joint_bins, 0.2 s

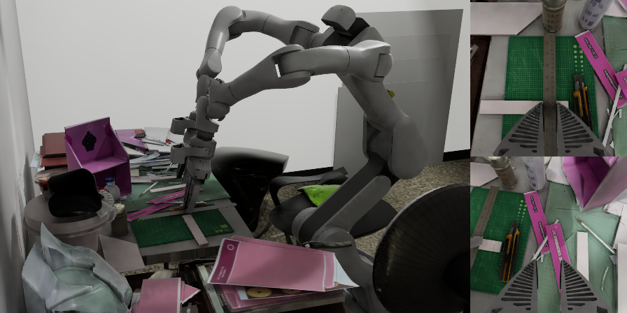R joints 63 -46 -137 -114 145 -17 -44, 528 -160 91, 34 5 -94, 14 -99 0, 44. L joints -49 18 124 -86 -165 16 53, 559 26 60, 24 0 -97, 0 -100 0, 24. Camera 973 1628 836, -32 -88 -34, -94 34 0

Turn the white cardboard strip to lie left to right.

128 128 128 128 128 128 128 94 132 126 130 131 130 126 125 35
